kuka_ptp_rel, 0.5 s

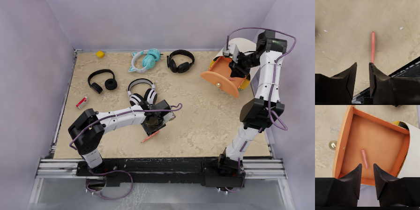R joints -15 113 126 -90 -33 -84, 403 -343 244, 31 49 -81, 93 -34 15, 27. L joints -56 99 67 -49 -4 2, 179 57 52, 13 -9 -99, -84 -54 -6, 27. Camera -150 6 984, 46 1 -89, 0 -100 -1

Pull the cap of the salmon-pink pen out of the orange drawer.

R: PTP_REL {A1 0.02, A2 1.96, A3 -0.40, A4 -0.56, A5 0.10, A6 -0.78}
R: GRIP(25.9)
L: PTP_REL {A1 -0.69, A2 1.67, A3 -2.29, A4 4.03, A5 0.35, A6 -0.96}
L: GRIP(27.0)
